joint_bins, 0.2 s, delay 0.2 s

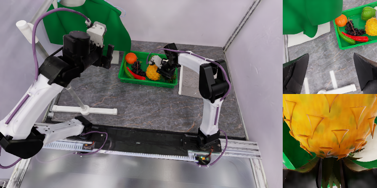R joints 25 119 89 -42 -9 -47, 401 -114 50, 20 29 -94, 95 -30 12, 27. L joints -30 55 73 -43 -19 2, 271 215 351, 90 -16 -41, -24 -96 -15, 84. Camera -184 13 837, 49 2 -87, 8 -100 2

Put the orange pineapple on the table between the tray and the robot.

131 121 136 121 128 143 1 128 128 128 128 128 128 255
